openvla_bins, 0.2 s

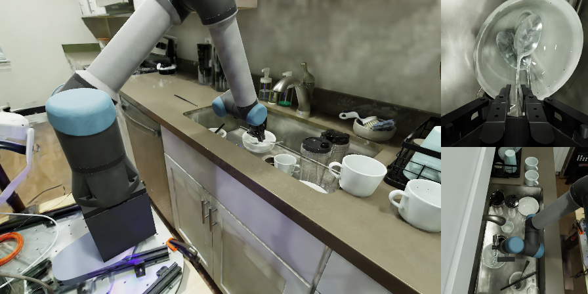R 192 -46 1002, 37 76 53, 64 -63 44, 14. Camera 362, 0 -87 -50

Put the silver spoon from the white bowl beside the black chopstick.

128 129 129 128 128 128 43
